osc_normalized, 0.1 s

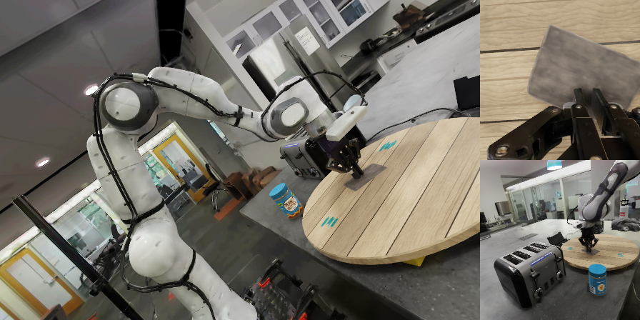R 545 -72 71, 0 -4 -100, -100 -2 0, 15. Camera 112 -680 432, 27 95 -15, 72 -30 -62

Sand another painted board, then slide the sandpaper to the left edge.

[0.029, 0.002, 0.000, 0.000, 0.000, 0.000, 0.67]
